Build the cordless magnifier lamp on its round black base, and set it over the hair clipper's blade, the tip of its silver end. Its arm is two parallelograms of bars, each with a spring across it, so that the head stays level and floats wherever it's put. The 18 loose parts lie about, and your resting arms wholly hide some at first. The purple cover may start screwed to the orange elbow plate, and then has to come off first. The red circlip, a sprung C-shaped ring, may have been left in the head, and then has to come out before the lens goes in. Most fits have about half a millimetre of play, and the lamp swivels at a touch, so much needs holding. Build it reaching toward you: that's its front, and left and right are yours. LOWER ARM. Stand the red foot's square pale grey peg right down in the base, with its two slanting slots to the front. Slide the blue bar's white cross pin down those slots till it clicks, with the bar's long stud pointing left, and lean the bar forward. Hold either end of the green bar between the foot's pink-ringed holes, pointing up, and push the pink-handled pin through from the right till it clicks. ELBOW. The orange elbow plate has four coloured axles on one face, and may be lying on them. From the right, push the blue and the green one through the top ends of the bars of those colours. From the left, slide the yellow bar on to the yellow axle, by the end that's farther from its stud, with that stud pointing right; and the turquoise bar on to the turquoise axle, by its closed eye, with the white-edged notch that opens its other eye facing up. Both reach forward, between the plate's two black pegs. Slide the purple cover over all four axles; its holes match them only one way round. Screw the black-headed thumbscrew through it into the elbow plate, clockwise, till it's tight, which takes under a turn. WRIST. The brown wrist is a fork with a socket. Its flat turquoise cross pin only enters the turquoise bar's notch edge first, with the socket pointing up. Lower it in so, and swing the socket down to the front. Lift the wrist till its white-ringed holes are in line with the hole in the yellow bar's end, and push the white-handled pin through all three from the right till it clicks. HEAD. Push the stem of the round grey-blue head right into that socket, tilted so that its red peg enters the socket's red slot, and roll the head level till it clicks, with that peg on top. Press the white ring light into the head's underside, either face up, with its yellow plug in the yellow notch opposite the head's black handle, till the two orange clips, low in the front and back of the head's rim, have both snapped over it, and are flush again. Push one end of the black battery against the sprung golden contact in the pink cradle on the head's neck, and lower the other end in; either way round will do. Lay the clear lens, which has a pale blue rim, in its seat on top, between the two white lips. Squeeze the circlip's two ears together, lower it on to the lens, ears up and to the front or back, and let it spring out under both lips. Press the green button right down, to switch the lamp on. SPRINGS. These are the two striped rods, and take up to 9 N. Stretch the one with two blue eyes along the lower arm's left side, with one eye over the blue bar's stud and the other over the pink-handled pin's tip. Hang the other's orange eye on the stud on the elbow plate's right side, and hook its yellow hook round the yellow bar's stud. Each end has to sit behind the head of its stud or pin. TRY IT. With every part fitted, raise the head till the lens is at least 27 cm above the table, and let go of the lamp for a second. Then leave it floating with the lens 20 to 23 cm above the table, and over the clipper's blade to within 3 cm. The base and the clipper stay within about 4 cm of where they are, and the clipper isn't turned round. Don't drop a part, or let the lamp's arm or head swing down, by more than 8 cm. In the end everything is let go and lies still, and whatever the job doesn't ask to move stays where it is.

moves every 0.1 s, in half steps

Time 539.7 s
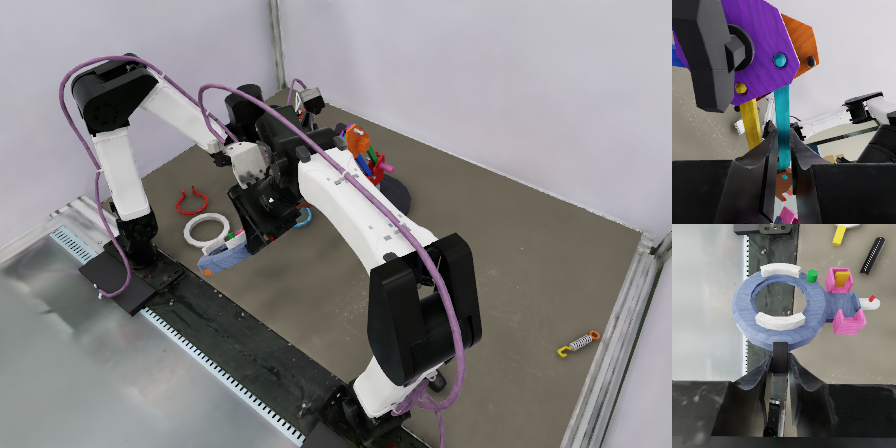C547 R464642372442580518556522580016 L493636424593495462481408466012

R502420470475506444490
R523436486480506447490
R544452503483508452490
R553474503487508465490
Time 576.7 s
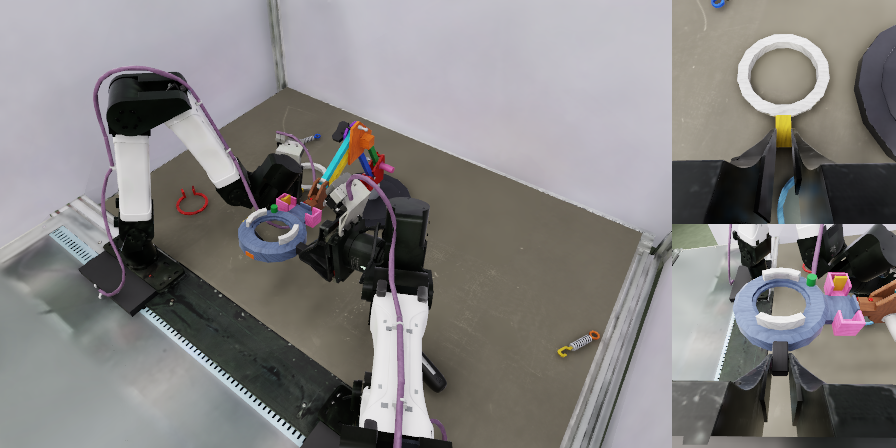C547 R486645372419521554558515580016 L474687456529541587594503467016

L500500500500500500486
L498500500500500500486
L498500500500500500486
L495466493500506500490
L493432486498514500490
L484432468498528500490
L478442457498540498490
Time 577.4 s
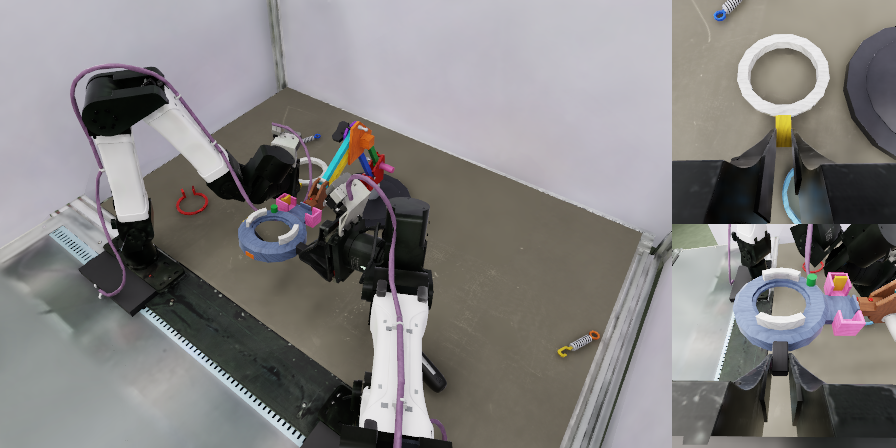C547 R486645372419521554558515580016 L473679454536540584592501460016

L472476445496550501490
L474500440495556505490
L486488438496560499490
L497472436498562491490
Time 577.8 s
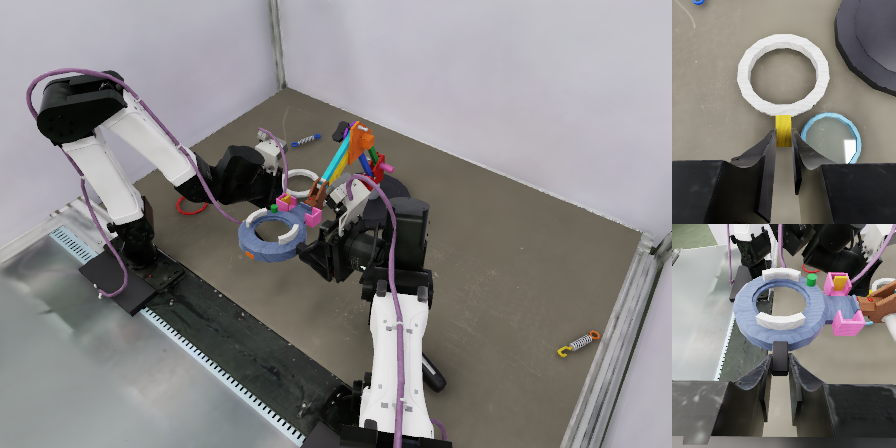C547 R486645372419521554558515580016 L464681446552546572580503440016

L499462434498562489490
L499462434498562489490
L491466433497564493490
L484478429496564499490
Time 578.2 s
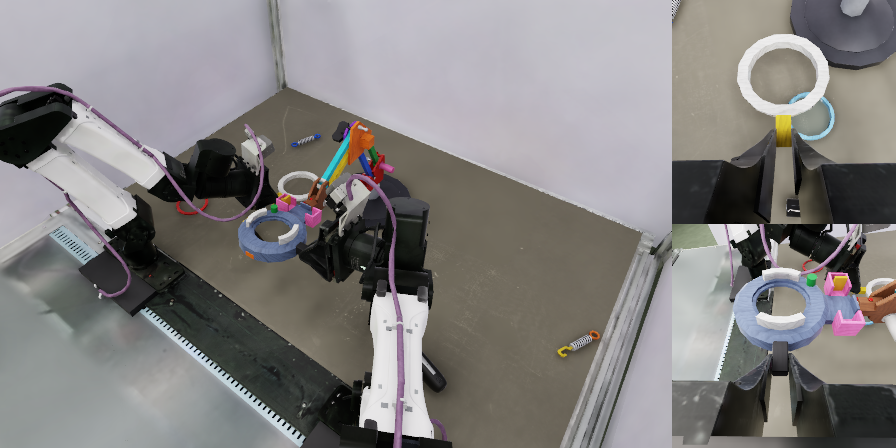C547 R486645372419521554558515580016 L461674439572542556562498422016

L479484424493566503490
L476488418493566505490
L473490413493568507490
L469492410492568509490
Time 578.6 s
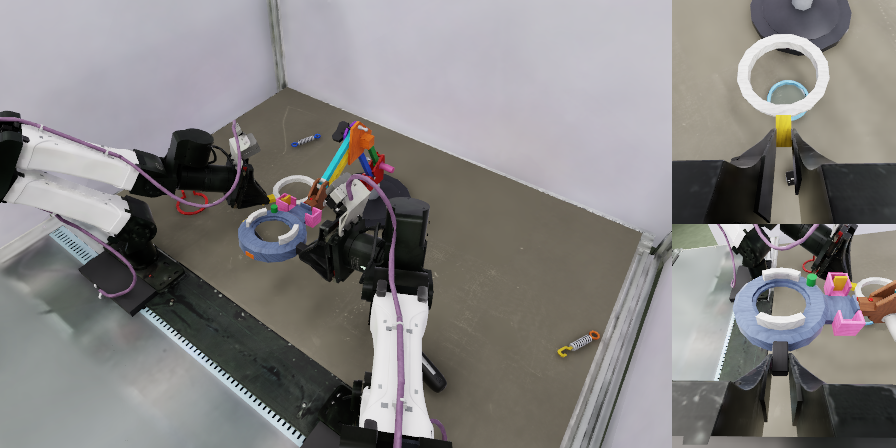C547 R486645372419521554558515580016 L457669432584540536540497408016

L468492408490570508490
L466486407490570508490
L470470408491570506490
L474452409492572500490
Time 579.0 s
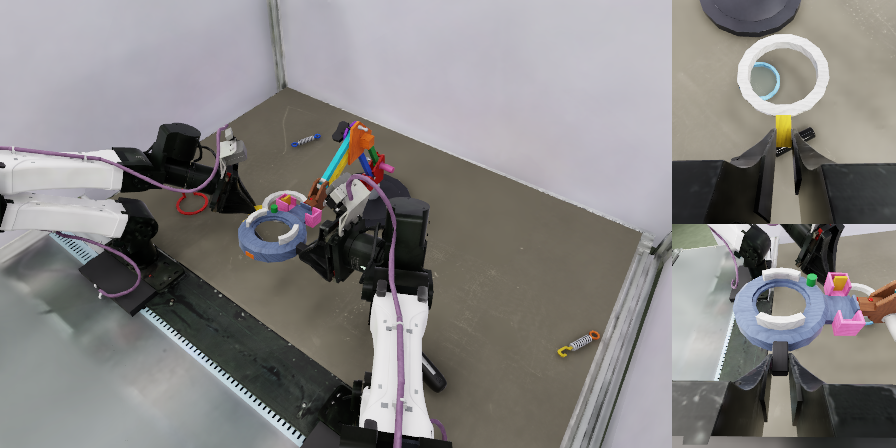C547 R486645372419521554558515580016 L451668424589544511515496401016

L472446407492572498490
L468446406492572498490
L465444403490572498490
L463438403490572498490
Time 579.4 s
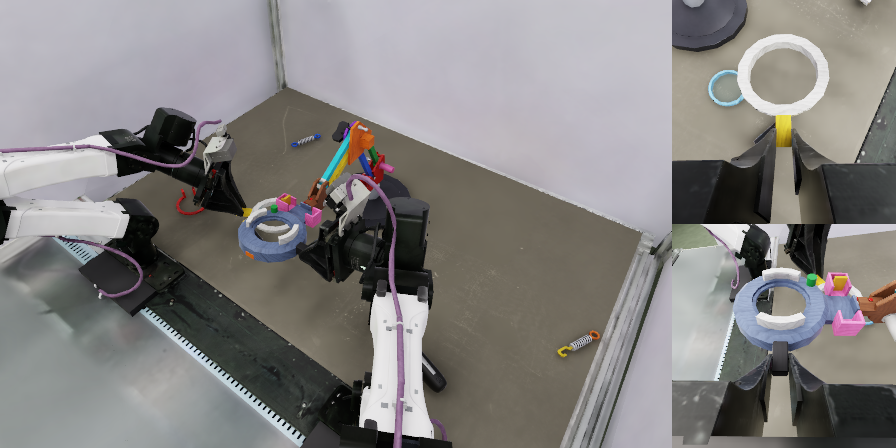C547 R486645372419521554558515580016 L447661416588545486487495401016

L460436404486572497490
L457436401484572497490
L455430401482568496490
L455424399483566494490
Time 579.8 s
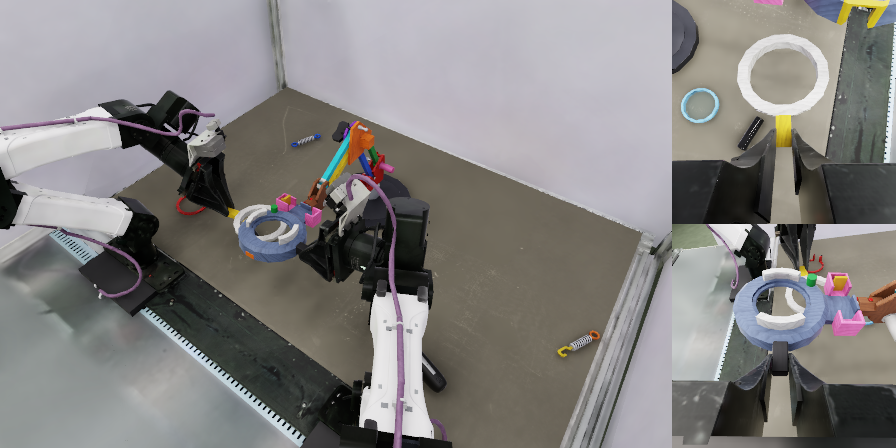C547 R486645372419521554558515580016 L443652408578546458456493410016

L464438417485550493490
L472454437485532493490
L480472449485520495490
L488474461485514495490
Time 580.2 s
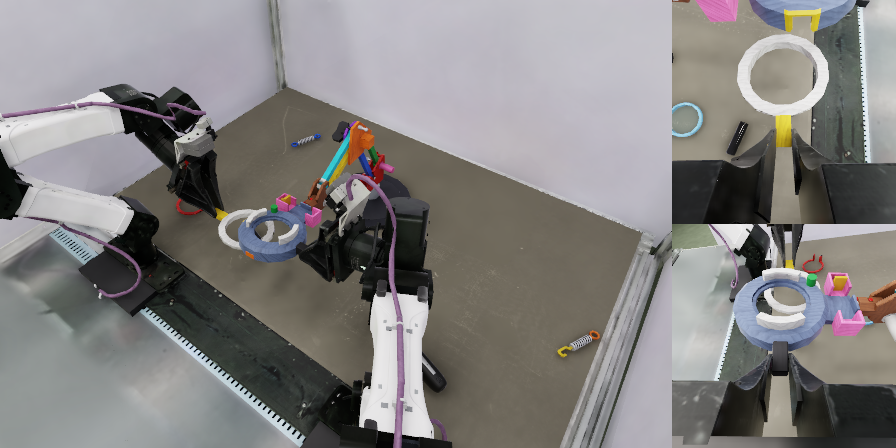C547 R486645372419521554558515580016 L440650404574546450448492415016

L494472468485510495490
L496472471485508493490
L499474473487506495490
L500482480489504496490
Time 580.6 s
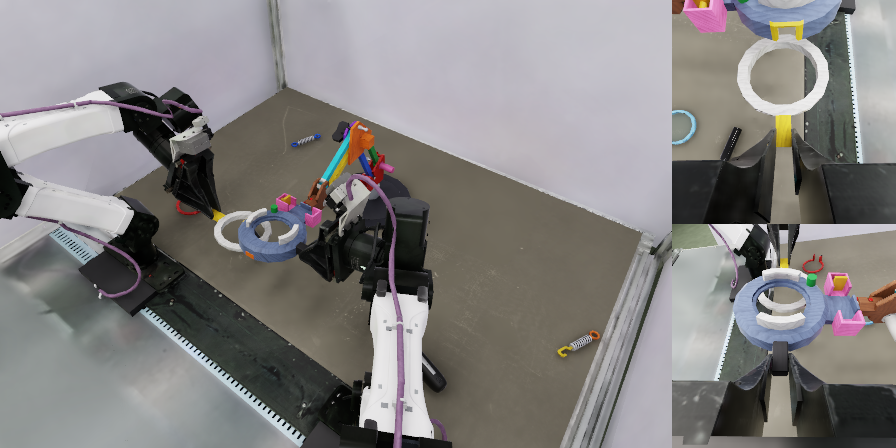C547 R486645372419521554558515580016 L440648402572543446444490417016

L500488488493502496490
L499492496
hold
L499498504
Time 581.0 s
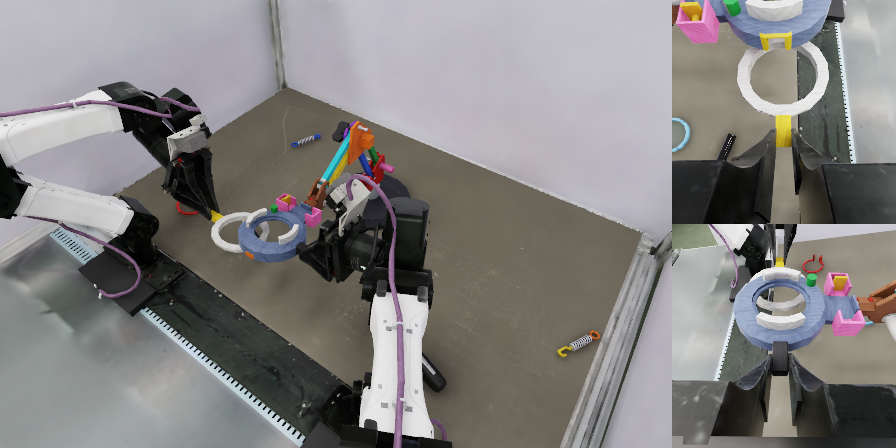C547 R486645372419521554558515580016 L439646400572540444443488419016

L501502504
L501502504
L501502504
L501504504
L501504504
L501502504
L501502504
L502502502
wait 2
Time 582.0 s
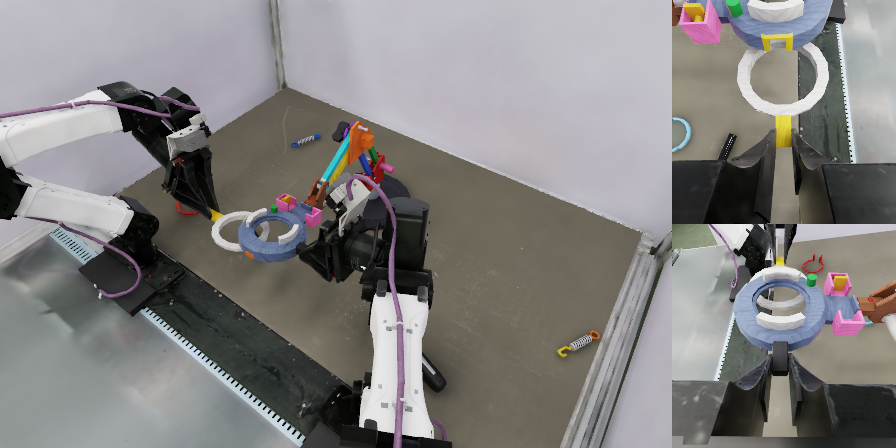C547 R486645372419521554558515580016 L439646400573540444444489418016

hold
hold
L500504502
L498504502
L516500491
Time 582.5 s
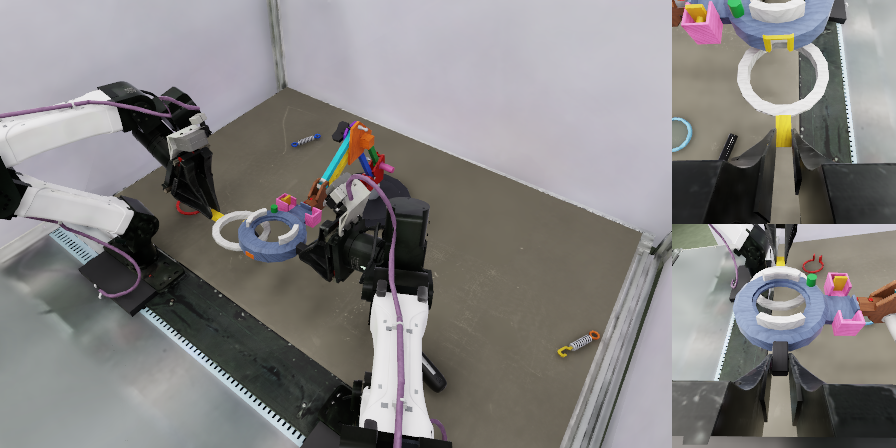C547 R486645372419521554558515580016 L440646400573540444444489418016

L533498478500500500490
L547498469
L553502470498496500490
L561502482496490501490
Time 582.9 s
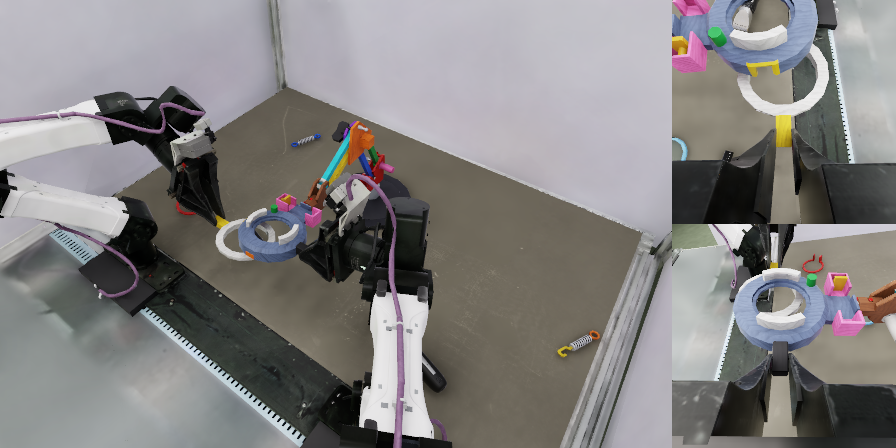C547 R486645372419521554558515580016 L444645394570538440439490421016

L561506490495488503490
L554504497500488502490
L547506499500488500490
L541508500502488500490
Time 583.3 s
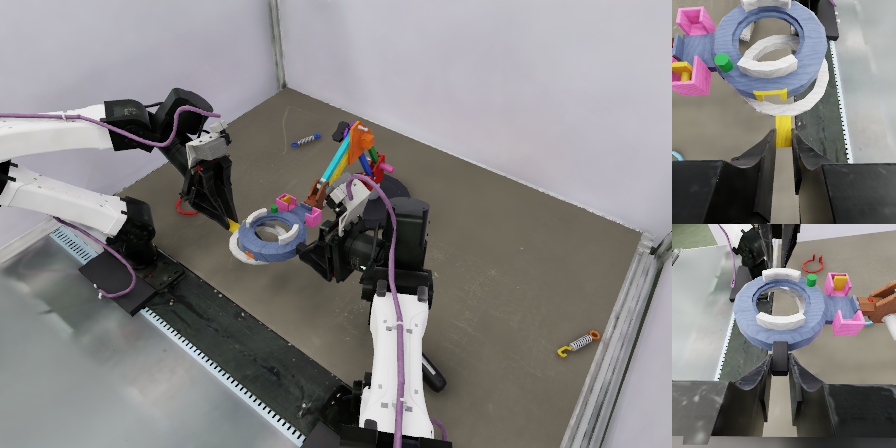C547 R486645372419521554558515580016 L450644391571538441440487421016

L535510499502490500490
L531508498502492500490
L531508500502492498490
L526510501502494498490
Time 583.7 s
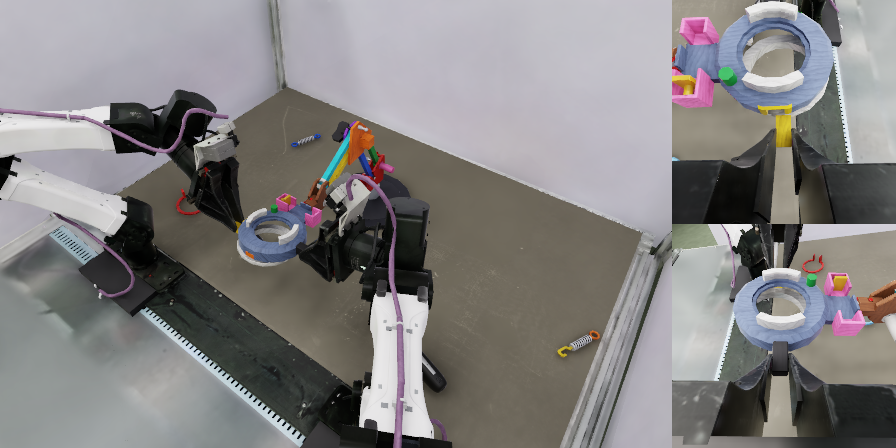C547 R486645372419521554558515580016 L454644390572538441442487420016

L521506506504494499490
L516500509504494499490
L512500511504494499490
L511498508505494497490
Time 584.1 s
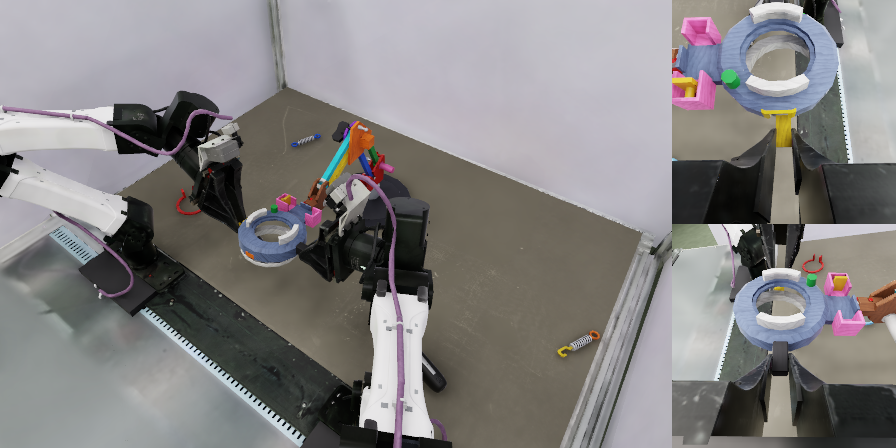C547 R486645372419521554558515580016 L455645390572538442443486419016

L511496508505496497490
L511496508505496497490
L511496508505496497490
L511496508505496497490
L511496506505496497490
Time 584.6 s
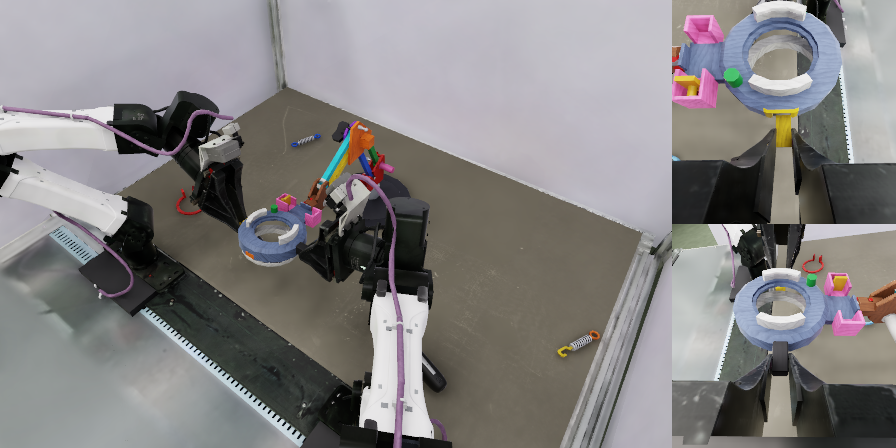C547 R486645372419521554558515580016 L455645391573539443444486419016

L509494506
L507494504
L504494501
L502494498
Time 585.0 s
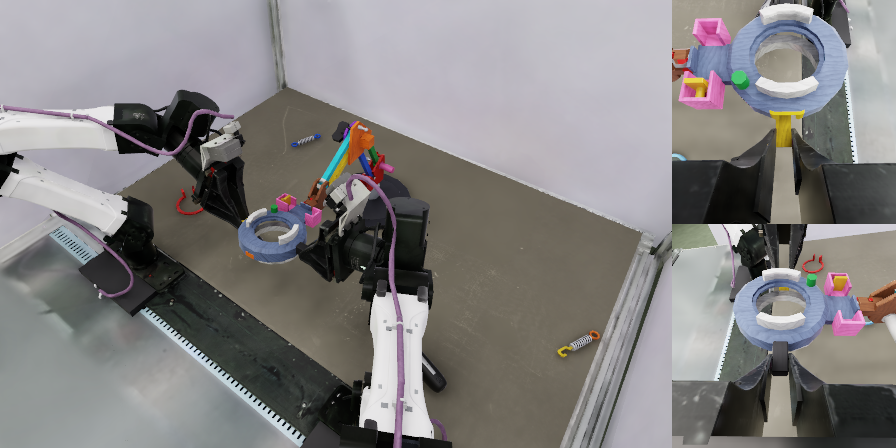C547 R486645372419521554558515580016 L456644391574539445445488418016

hold
hold
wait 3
L497502493
L494504489
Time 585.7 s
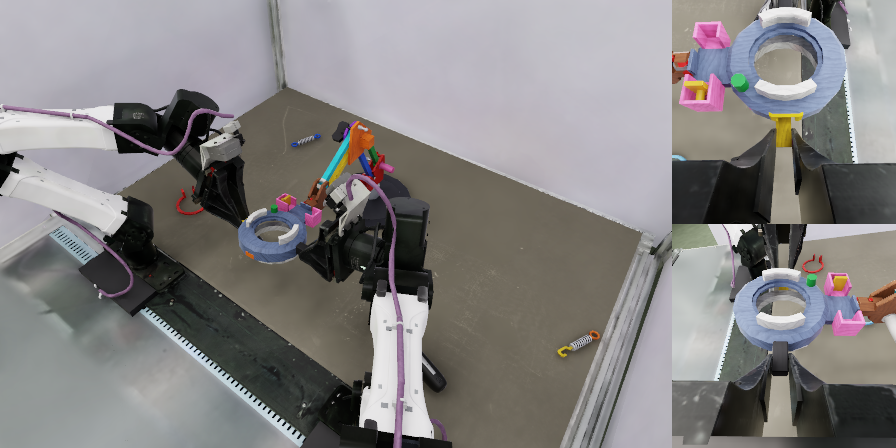C547 R486645372419521554558515580016 L456644391573539444444488418016

L496504489
L497508495
L498508502
L498510502
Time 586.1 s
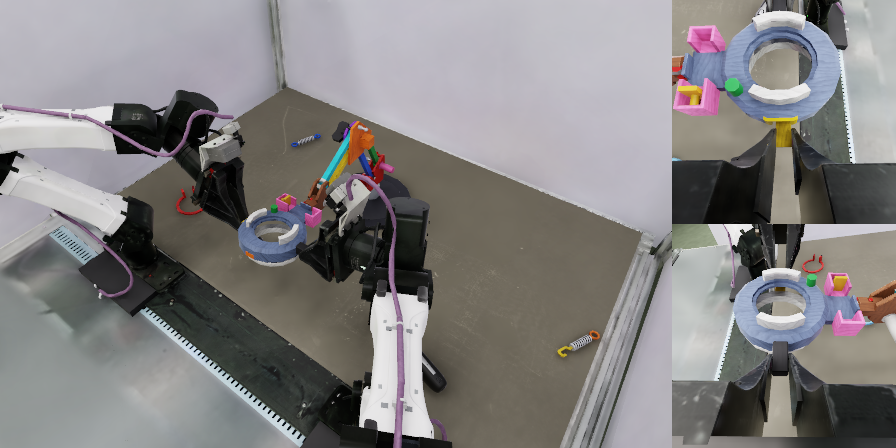C547 R486645372419521554558515580016 L456644390573538444444488418016

L496510501
L496510501
L496510501
L496510501
L496512499
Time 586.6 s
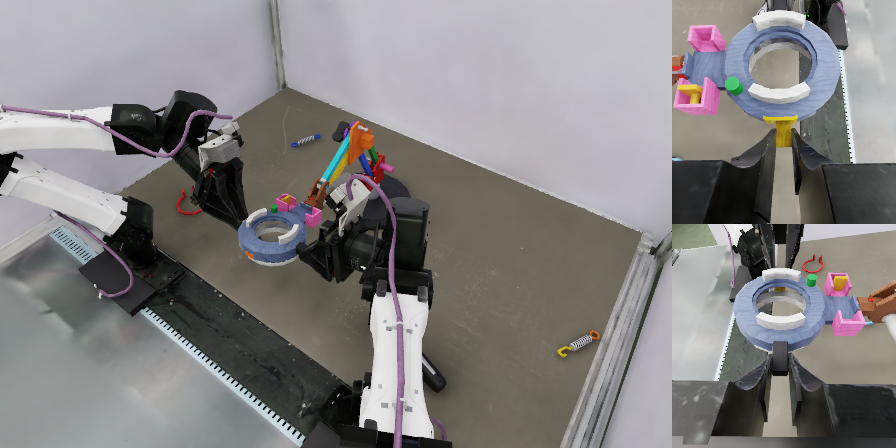C547 R486645372419521554558515580016 L456644390573538444444488418016

L498510500
L500506500
hold
hold
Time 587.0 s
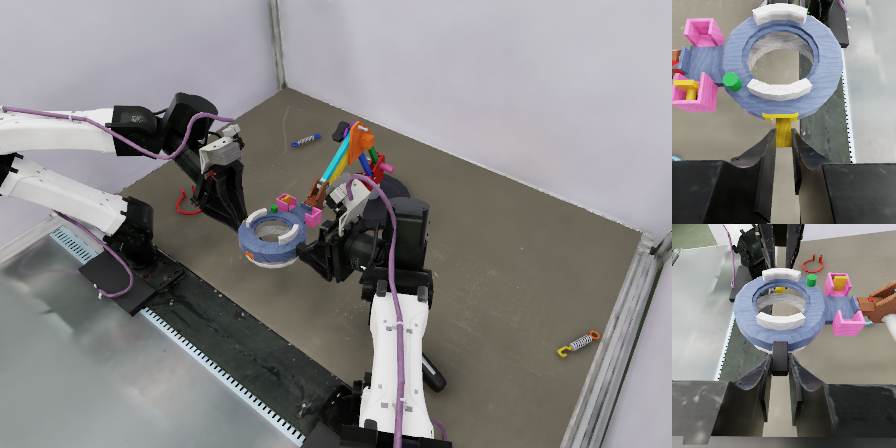C547 R486645372419521554558515580016 L456645390573539444444487418016

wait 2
L499498504
L500496508
L498496508
L497494504
L498494500
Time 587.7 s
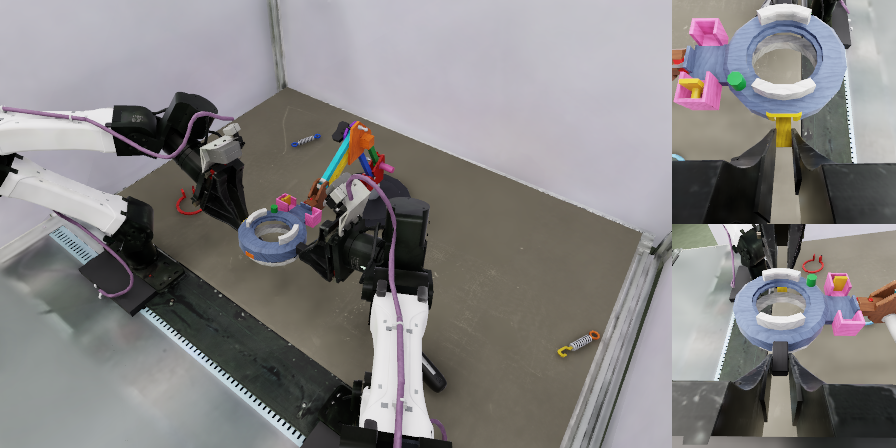C547 R486645372419521554558515580016 L456645390574539445445488417016

L496494497
L496494497
L496492499
L496494497
L496492497
L498492498
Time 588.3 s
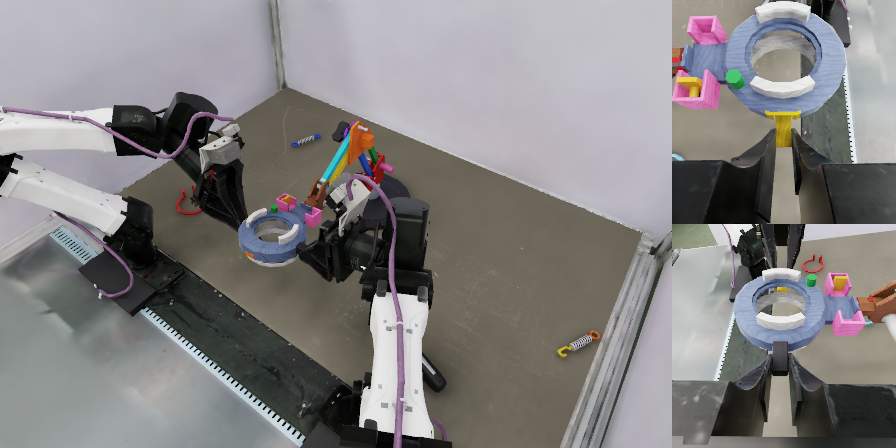C547 R486645372419521554558515580016 L455645390573539445445488418016

L500492498
L500494498
L500498498
hold
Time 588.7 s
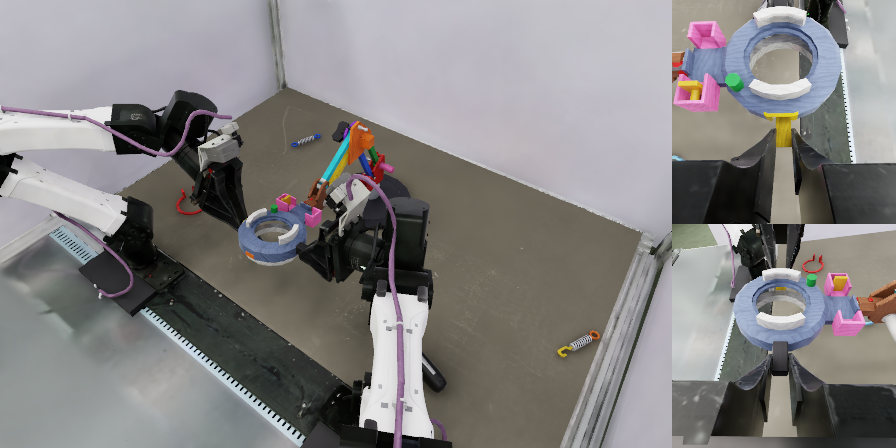C547 R486645372419521554558515580016 L455644390573539444444488418016

hold
L502498502502500500490
L504498503502502498490
L504496503
L502496502
L502492502
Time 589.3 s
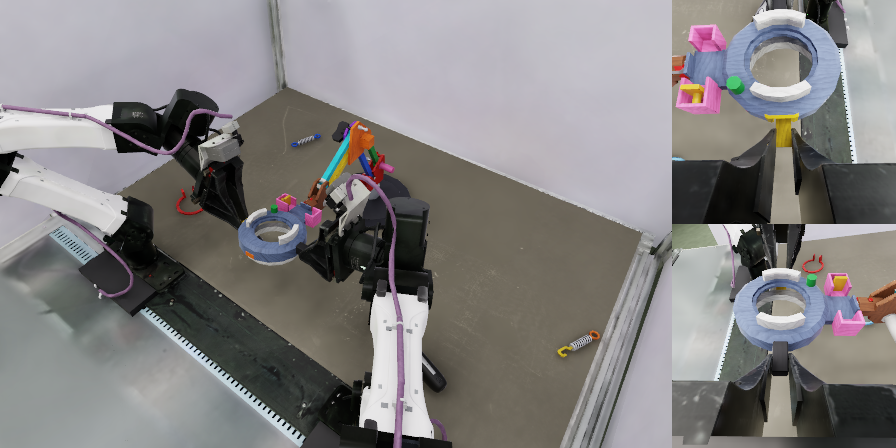C547 R486645372419521554558515580016 L456643390573539443443489419016

L502490502
L502490502
L502490502
L502490502
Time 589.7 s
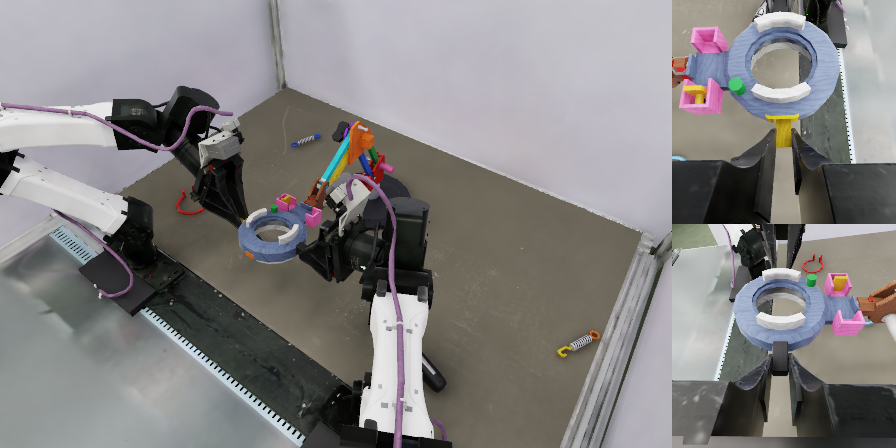C547 R486645372419521554558515580016 L456642391572539443443488419016

L502490500
L502492500
L502492500
L502492500
L502492500
L502494500
L502494500
L502494500
L502496500
L502496498
L502496498
L502496498
L504496501
L504496501
L502496500
L502496498
R498504498 L504488501
R496506497496498499490 L504484503499500496490
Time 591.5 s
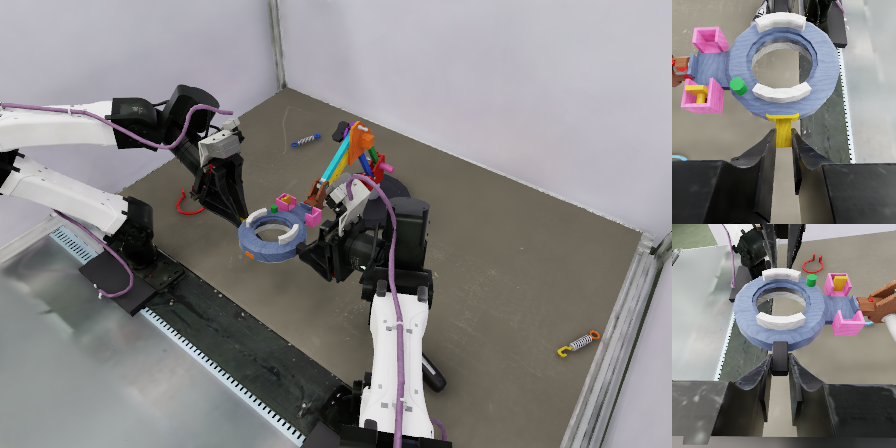C547 R486645372419521555558515580016 L456642391572540444443488419016

R497508495 L505478503
R497512495494500501490 L506472501500502492490
R499514496492500500490 L508468502500502492490
R499516494492500500490 L510464502500502490490
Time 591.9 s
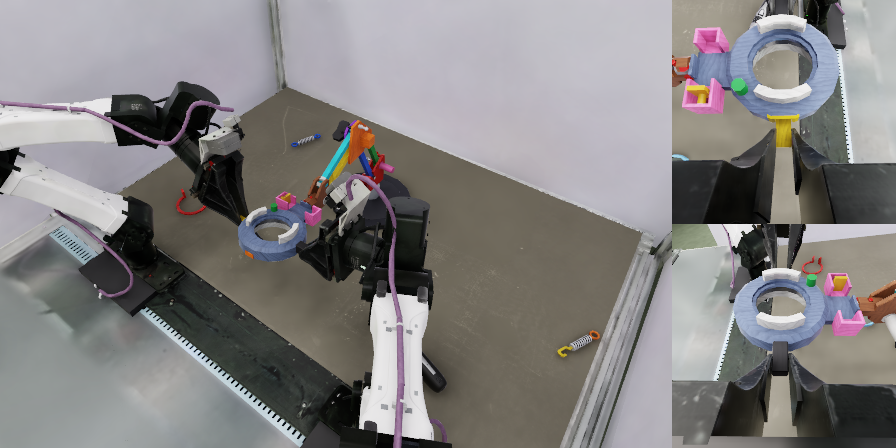C547 R486644372419520555558514580016 L456641391572540444443487419016

R499518494490500500490 L508468500505504487490
R497518493490500500490 L507472495512504482490
R497518493490500500490 L507476495514504480490
R497518493490500500490 L506480499517502479490
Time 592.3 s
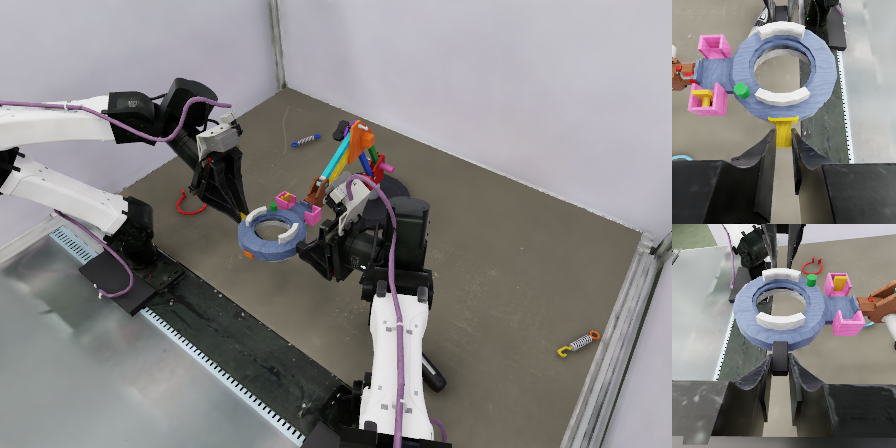C547 R486644372419520555557514581016 L456639391573539444443491418016

R499518494490500500490 L508482502507502487490
R499520494490502500490 L509486506495502495490
R501516496492502500490 L509492506487502503490
R500512498494502501490 L506492501484502507490
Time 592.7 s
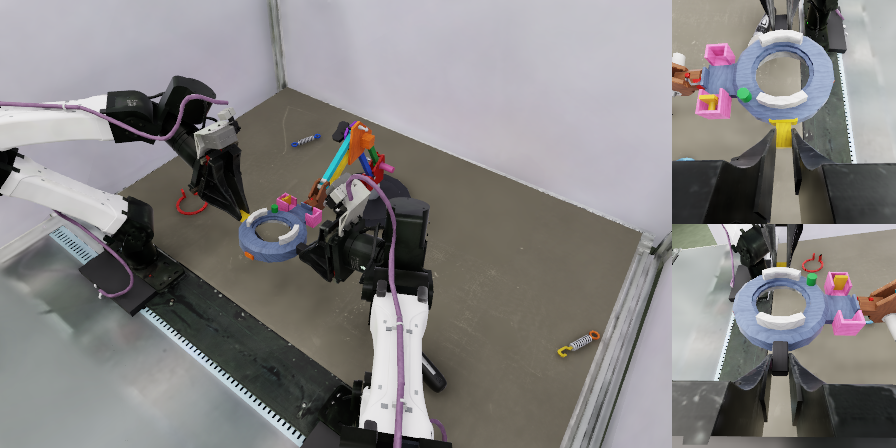C547 R486645372419521555558516580016 L456638391573538443442490419016

R501512496 L504492499484502507490
R499510496 L501492496486502507490
R498506498 L501490494496502499490
R496504497 L500488492508502489490
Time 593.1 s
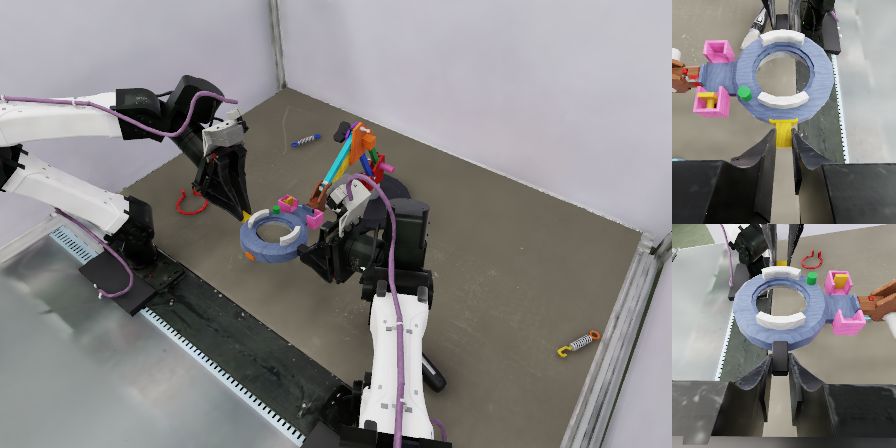C547 R486646372420522555559517579016 L457638392571538441442484420016

R498504498 L499488496507500485490
R498504498 L500490500506498483490
R498506498 L502494502500496482490
R500504500 L502504502495496485490
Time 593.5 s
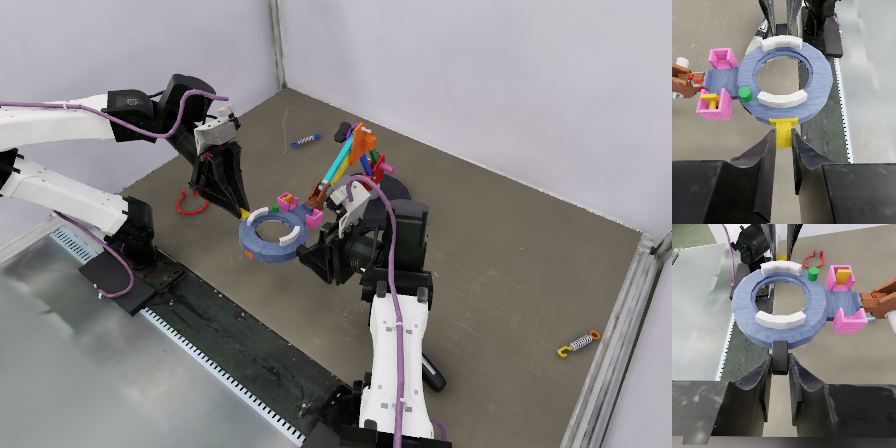C547 R486646371419522554558517579016 L456637391574535442442489419016

L502504498501498484490
L503500495508500483490
L502500498499502494490
L505504505489500504490
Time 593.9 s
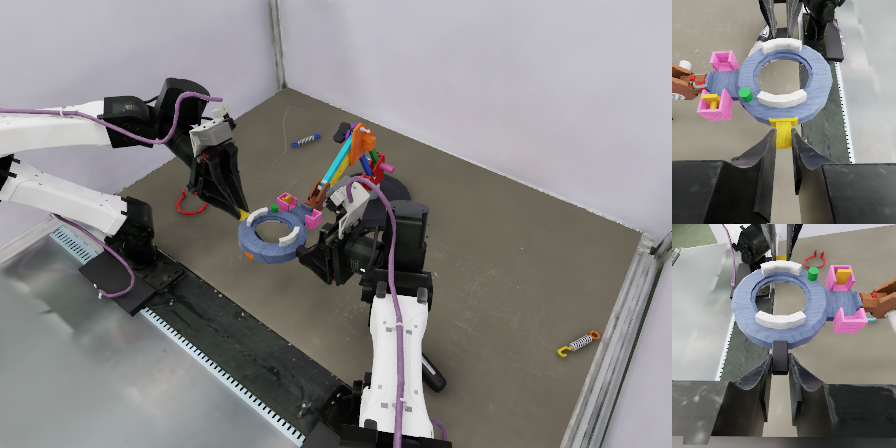C547 R486646371419522554558517580016 L456637391576532443443490419016

L505504503495502505490
L505500495504504501490
L503498495508504500490
R500496500 L501498496509502498490
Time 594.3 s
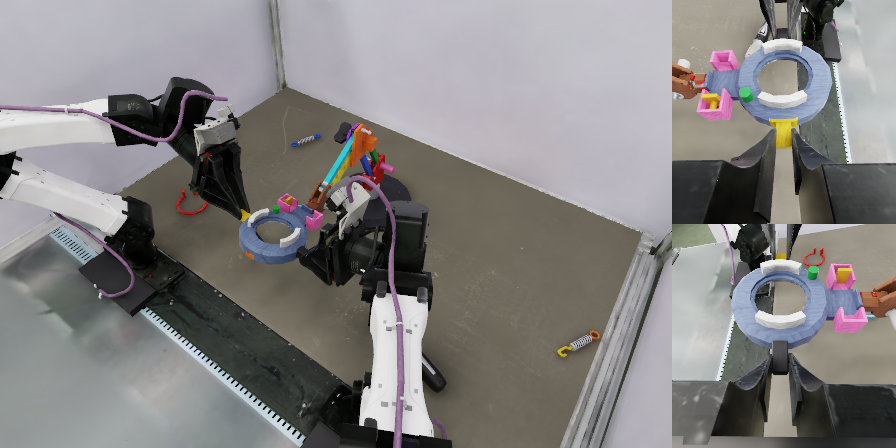C547 R486647371419523554558519579016 L456637392575532442443487419016

R500494500 L502500498507502497490
R500494502 L502500498507502497490
R500494500 L502500498507502497490
R500494500 L502500498507502497490
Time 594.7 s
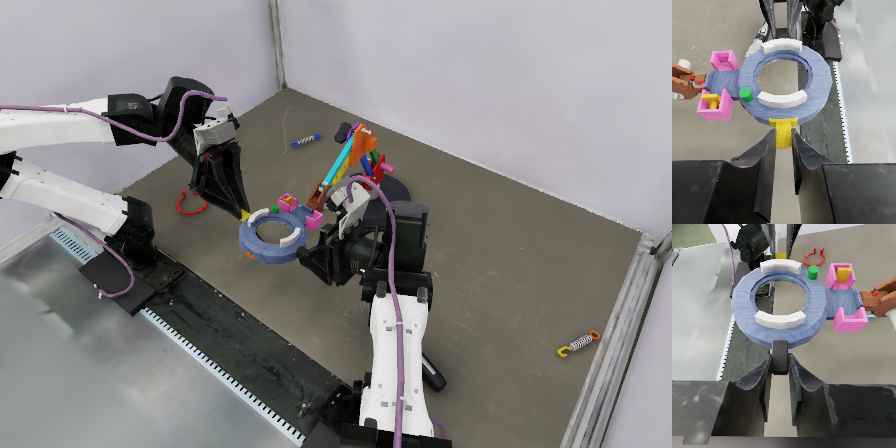C547 R486647371419523554558519579016 L456637391575533442442488419016

R500494502 L502498498505502497490
R498494502
R498496502
R500496502
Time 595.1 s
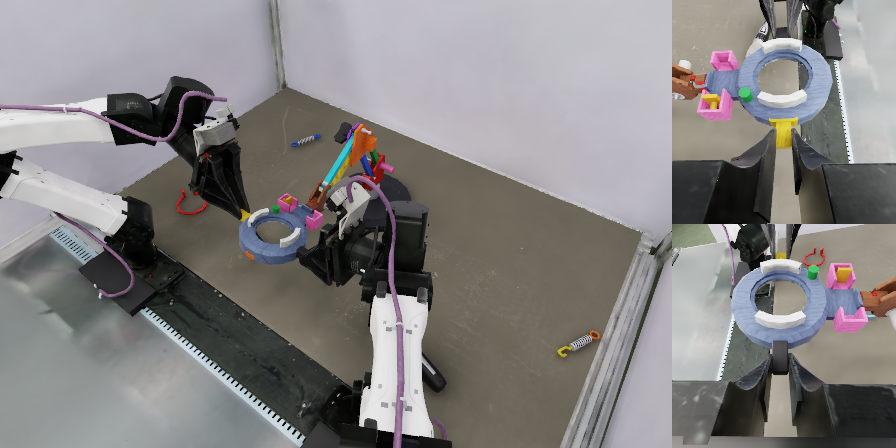C547 R486647371419523554558519579016 L456637391575533442442489419016

R500496502
R500496502
R500496502
R500494502
R500490502504498499490 L500498500500500500490
R499486504506498499490
R499482506508498500490 L502498500
R499482504508498500490 L502496502
R499482506508498500490 L502496502
